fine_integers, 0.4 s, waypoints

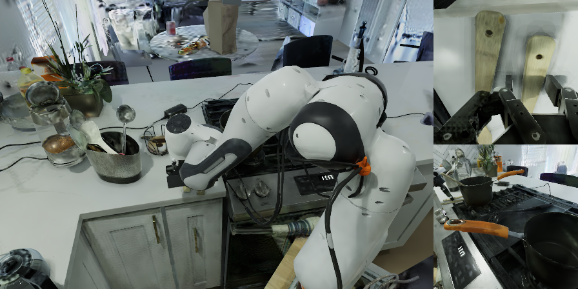R 545 -59 14, 22 -24 -95, 69 72 -3, 41. Camera 8 440 758, 49 -61 -63, -78 -62 0
54502,-5938,1357,10562,26336,-2128,4143

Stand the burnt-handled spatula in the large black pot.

55274,-6120,1267,10612,26059,-1851,206
